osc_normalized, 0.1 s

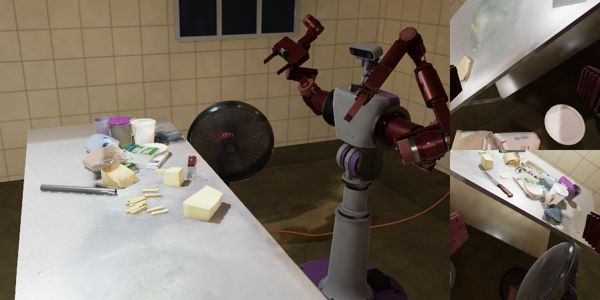R 168 -482 385, 85 2 -53, 26 -89 39, 92. L 363 380 393, 65 2 -76, -48 -77 -42, 92. Base. Camera 1256 1520 789, -36 -87 -34, -92 39 0

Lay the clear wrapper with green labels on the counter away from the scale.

[0.000, 0.000, 0.000, 0.000, 0.000, 0.000, -1.00, 0.000, 0.000, 0.000, 0.000, 0.000, 0.000, -1.00, 0.031, 0.008, 0.001]
